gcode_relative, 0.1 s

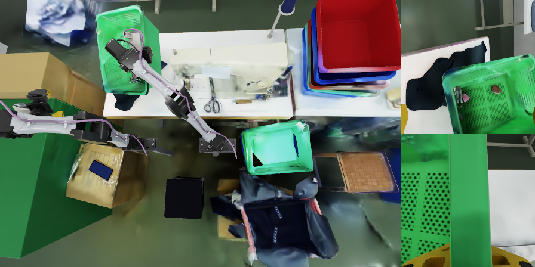R 434 123 256, 82 -13 -55, -8 -99 12, 11. L 132 481 326, 80 14 -58, 59 -12 80, 93. Camera -116 -205 952, 19 8 -98, 3 -100 -7

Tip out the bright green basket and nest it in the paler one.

T1 G91 G1 X6.8 Y0.9 Z6.9 A-1.8 B-1.6 C0.7 S0.0
